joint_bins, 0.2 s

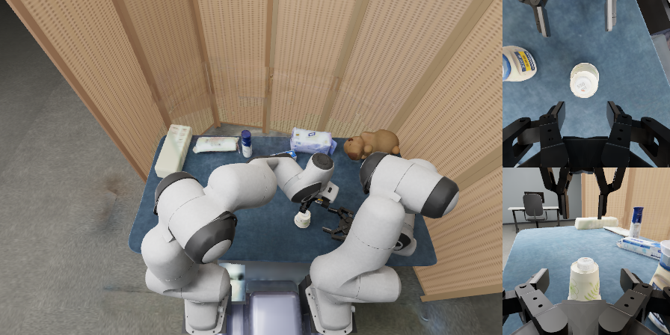R joints -10 26 -40 -157 69 82 132, 273 -264 120, 42 90 -14, 91 -42 1, 85. L joints -9 6 -45 -131 6 135 17, 311 -169 188, 0 0 -100, -87 50 0, 50. Camera -128 38 1174, 54 2 -84, 0 -100 -2

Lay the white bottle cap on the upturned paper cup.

128 128 128 128 128 128 128 255 128 128 128 127 128 129 128 149
